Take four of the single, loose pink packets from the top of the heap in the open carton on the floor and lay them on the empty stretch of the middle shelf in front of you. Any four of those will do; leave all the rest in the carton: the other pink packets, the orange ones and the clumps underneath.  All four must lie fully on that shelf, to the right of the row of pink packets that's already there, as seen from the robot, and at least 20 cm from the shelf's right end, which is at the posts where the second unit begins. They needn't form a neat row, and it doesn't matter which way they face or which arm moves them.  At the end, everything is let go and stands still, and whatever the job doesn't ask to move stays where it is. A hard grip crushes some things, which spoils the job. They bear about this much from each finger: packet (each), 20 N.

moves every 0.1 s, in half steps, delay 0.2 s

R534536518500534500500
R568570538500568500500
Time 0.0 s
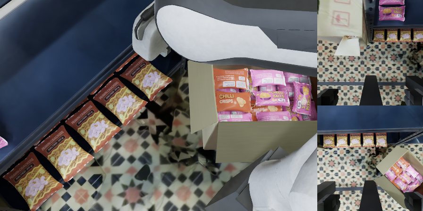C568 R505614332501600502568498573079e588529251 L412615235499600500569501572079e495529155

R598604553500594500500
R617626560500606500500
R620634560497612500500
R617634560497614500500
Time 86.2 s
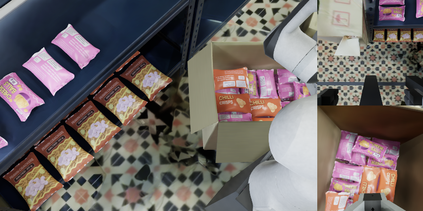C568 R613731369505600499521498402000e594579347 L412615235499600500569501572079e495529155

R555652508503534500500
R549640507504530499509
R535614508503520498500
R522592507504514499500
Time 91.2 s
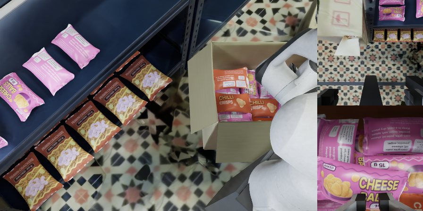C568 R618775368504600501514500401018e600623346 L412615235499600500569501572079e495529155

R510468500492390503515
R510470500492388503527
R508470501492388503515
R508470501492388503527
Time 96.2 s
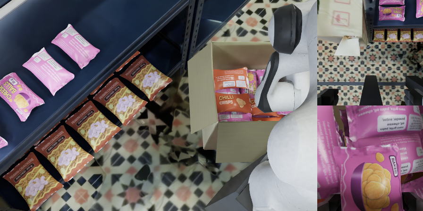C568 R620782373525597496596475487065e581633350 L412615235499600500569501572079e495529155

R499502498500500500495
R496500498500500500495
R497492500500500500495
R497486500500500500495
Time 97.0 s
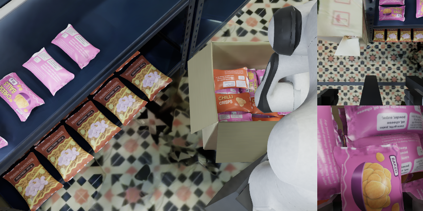C568 R621782373525597496596475487061e581633350 L412615235499600500569501572079e495529155

R477384499
R474378498
R475398496
R479422490
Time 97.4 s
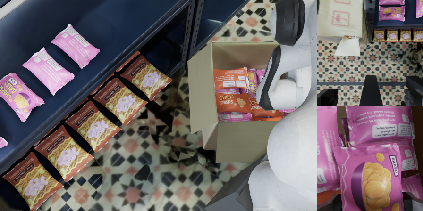C568 R620775374525597497596475487061e580627352 L412615235499600500569501572079e495529155

R482444488
R486460488
R488468489
R488468494
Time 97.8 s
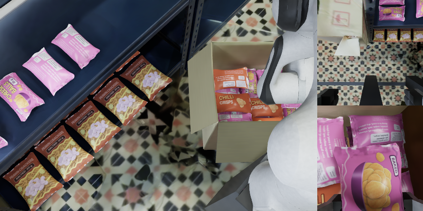C568 R619768374525597496596475486061e579619354 L412615235499600500569501572079e495529155

R488470494
R492476491
R494484487
R498494487
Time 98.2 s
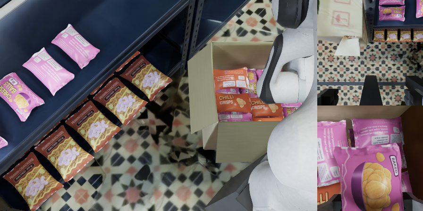C568 R618765374525597497596475487061e578617355 L412615235499600500569501572079e495529155

R502504489
R504508495
R504508499
R504508502
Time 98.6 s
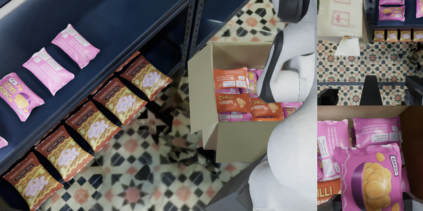C568 R617762373525597496596475487061e577614355 L412615235499600500569501572079e495529155

R502508503
R502508503
R502508503
R502508503
R502508503
R502508503
R502508503
R501508502
R501506502
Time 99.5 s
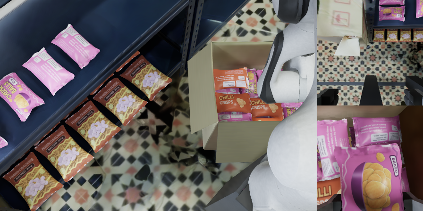C568 R617763373525597496596475487061e577614355 L412615235499600500569501572079e495529155

hold
hold
hold
hold
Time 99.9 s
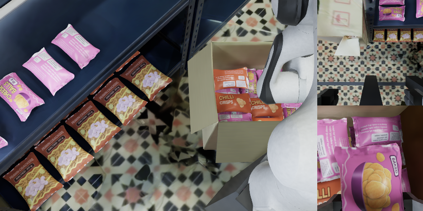C568 R617764373525597496596475487061e577615355 L412615235499600500569501572079e495529155

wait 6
R484446509500492503500
R468396517499486506500
R452346522497480507500
R436310520496476508500
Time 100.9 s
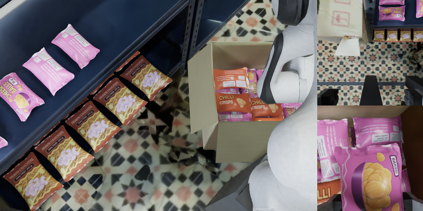C568 R617763374525597497596475488061e577613355 L412615235499600500569501572079e495529155

R412296510493472507500
R393300497491470508500
R366316479490468510500
R349334469490466510500
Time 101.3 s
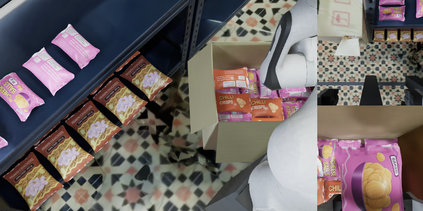C568 R611743381522598501598478498061e574594355 L412615235499600500569501572079e495529155

R332356458491466511500
R323374453491466511500
R319388450492466510500
R322394451492468510500
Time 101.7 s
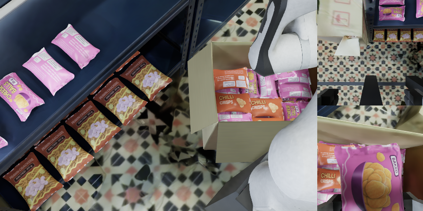C568 R590721381517598502598482512061e564571350 L412615235499600500569501572079e495529155

R325398451494468509500
R326398453494470509500
R327396455495472511500
R327396455495474511500
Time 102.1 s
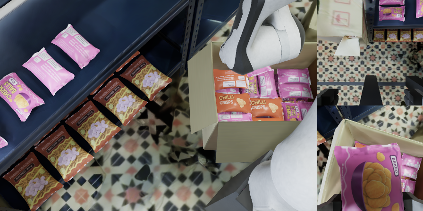C568 R563708377512599502595488529061e552557340 L412615235499600500569501572079e495529155

R330396455495474511500
R333398456496474508500
R332404461496474508500
R330412465497474509500
